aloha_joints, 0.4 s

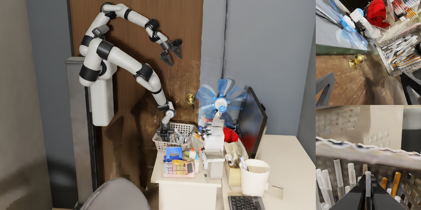R joints -66 -9 -120 -59 -119 -45 14, 356 -31 30, 4 -19 -98, -100 1 -4, 6. L joints -151 34 -126 -100 120 37 -6, 399 144 492, 56 -1 -83, -52 -78 -34, 89. Camera 497 -1751 909, -10 93 -34, 99 11 0
[-2.638, 0.599, -2.202, -1.738, 2.101, 0.640, -0.110, 0.99, -1.151, -0.160, -2.100, -1.025, -2.080, -0.789, 0.247, 0.07]

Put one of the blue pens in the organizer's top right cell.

[-2.638, 0.599, -2.202, -1.738, 2.101, 0.640, -0.110, 0.99, -1.161, -0.155, -2.090, -1.026, -2.065, -0.803, 0.241, 0.04]
